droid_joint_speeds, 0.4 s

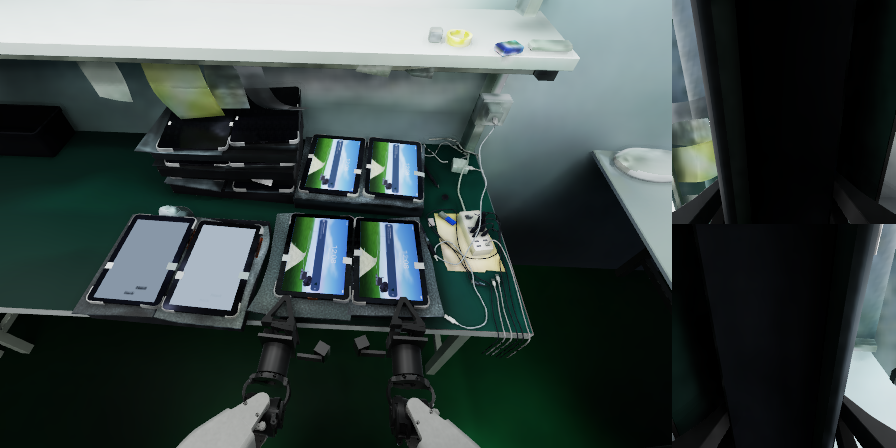R joints 19 -17 31 104 78 -36 -11, 459 -91 43, 100 -5 -6, 6 -1 100, 55. L joints -15 37 -36 -107 -59 32 -18, 460 158 44, 99 -12 -6, -6 1 -100, 53. Torso joints -304. Base. Head 0 52. Camera 161 59 723, 61 -1 -79, 0 -100 1

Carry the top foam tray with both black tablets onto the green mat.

[0.02, 0.07, -0.04, -0.04, 0.05, 0.03, -0.05, 0.84, 0.01, -0.01, 0.00, 0.03, 0.00, -0.01, -0.03, 0.87, 0.000, 0.000, 0.000, 0.000, 0.00, 0.00]
